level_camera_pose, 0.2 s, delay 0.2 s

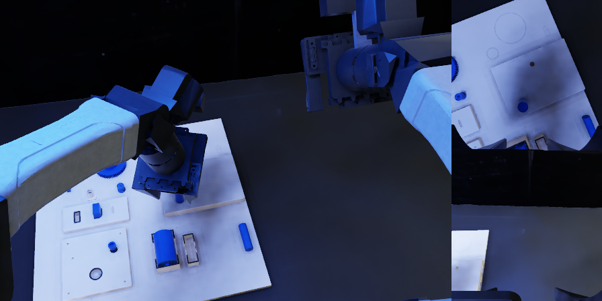R 167 497 496, -15 68 72, 98 0 20, 74. L -88 631 403, 10 93 36, 98 -3 -17, 52. Camera 725, 0 78 62, 100 0 0
R542624374485568572598500520074 L478658351510593536598497483052

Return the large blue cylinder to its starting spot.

R542624374485568572598501520074 L475659338497596528599499515052
